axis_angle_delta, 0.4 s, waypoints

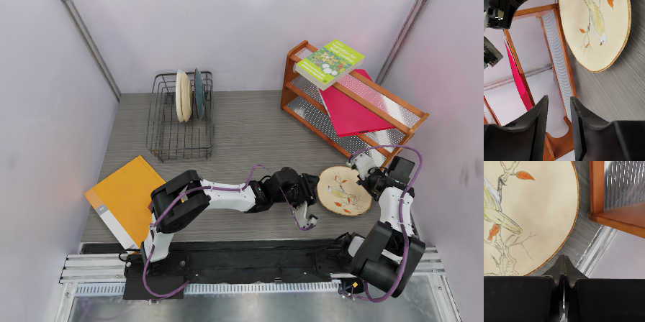R 232 -425 82, 60 -3 -80, 51 -75 41, 0. L 228 -213 136, 20 -88 -43, -9 43 -90, 23. Camera -194 16 980, 52 1 -85, -2 -100 -2

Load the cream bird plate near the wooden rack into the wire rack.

right position: 0.0 0.0 0.0; rotation: -0.53 0.60 -0.60 0.6
left position: -0.3 0.9 -5.5; rotation: 0.96 0.25 0.11 7.7; gripper: 2.3
